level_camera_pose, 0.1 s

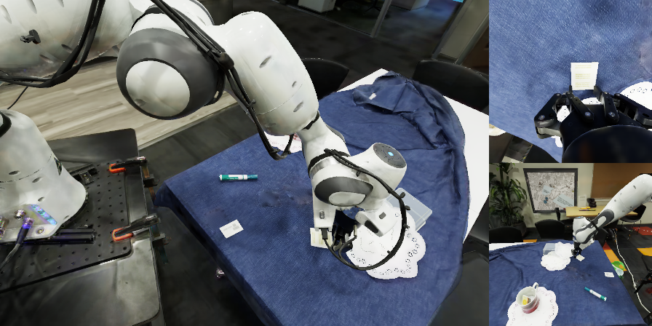R 316 667 359, 0 100 0, 15 0 99, 56. Camera 677, 6 72 69, 100 -9 0
R579667340500600500515500599056

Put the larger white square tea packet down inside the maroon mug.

R579664340500600500514500599015
